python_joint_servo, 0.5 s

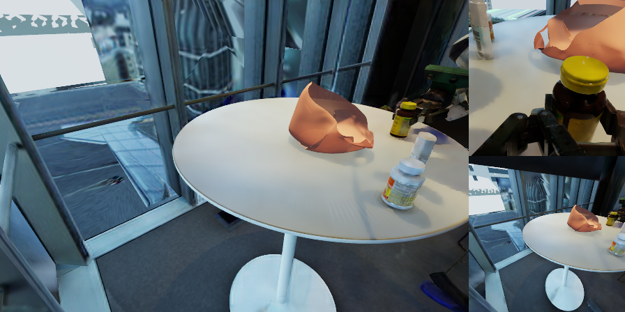R joints -47 67 3 -60 51 73 42, 569 -251 60, 14 95 -27, 99 -14 1, 50. Camera 275 557 328, 74 -45 -50, -53 -85 -3
arm.servo_j([-0.821, 1.173, 0.047, -1.052, 0.886, 1.276, 0.739])
arm.gripper.move(0.050)

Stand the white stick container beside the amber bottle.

arm.servo_j([-0.828, 1.197, 0.055, -1.023, 0.903, 1.272, 0.768])
arm.gripper.move(0.080)
